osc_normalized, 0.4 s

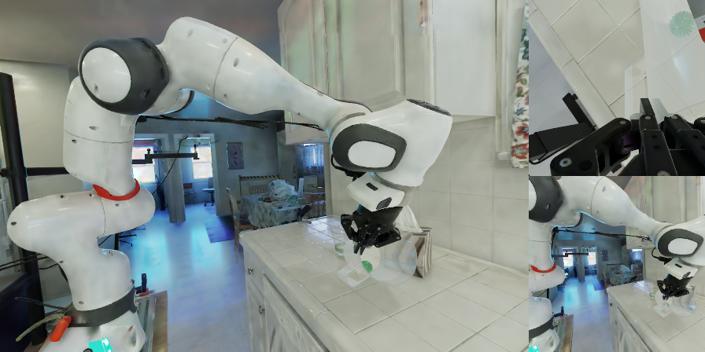R 560 -245 158, 8 49 -87, 73 -62 -29, 6. Camera 141 -602 388, 44 90 -7, 89 -44 -7

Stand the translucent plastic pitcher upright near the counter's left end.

[-0.003, 0.003, 0.000, 0.006, -0.003, 0.000, 1.00]
